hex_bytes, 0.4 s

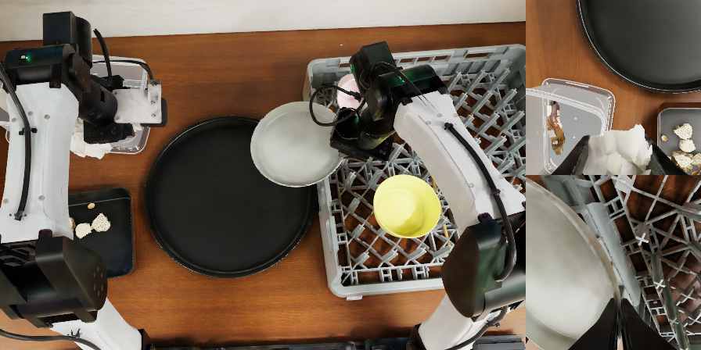R 144 736 332, -22 97 6, 91 23 -34, 4. L -243 674 360, 14 96 23, 9 22 -97, 37. Camera 894, -1 93 36, 100 1 0

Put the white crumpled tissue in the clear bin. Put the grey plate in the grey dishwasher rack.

87E97863B806836855FFF6C06F47DF89E76D807D54
